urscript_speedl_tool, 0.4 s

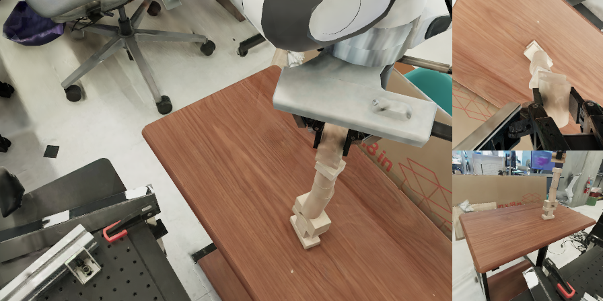R 136 468 336, 3 100 -2, -94 3 34, 32. Camera 733, 0 82 57, 100 0 0

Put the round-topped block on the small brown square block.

speedl(in_tool([0.007, -0.017, 0.008, 0.00, 0.01, 0.00]), a=5)
rq_move(255)
